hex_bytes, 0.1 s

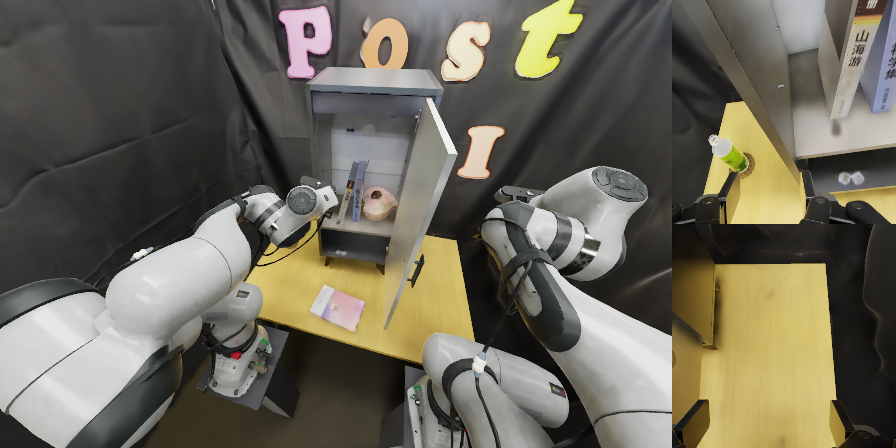R 459 489 438, 12 88 46, 96 1 -27, 89. L -84 555 663, -1 69 72, 95 24 -22, 49. Camera 1061, 0 69 73, 100 0 0

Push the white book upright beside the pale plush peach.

80080080080080080000783E89D84E813815802721
